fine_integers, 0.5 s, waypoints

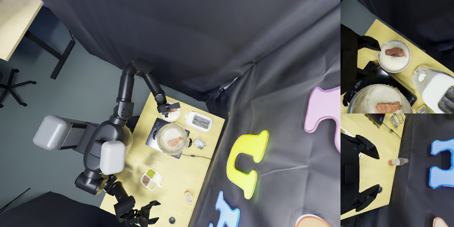R 483 -354 235, 78 18 -60, 24 -97 3, 92. L 220 385 147, 5 4 -100, 57 -82 -1, 53. Camera 337 202 1446, -6 14 -99, 93 38 0
48337,-35419,23532,-27140,-3549,-13609,9240,21951,38519,14692,-29680,-9326,-880,5283

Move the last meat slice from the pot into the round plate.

48337,-35419,23531,-27140,-3549,-13609,9240,27067,31109,17166,-29688,-9726,-714,6375
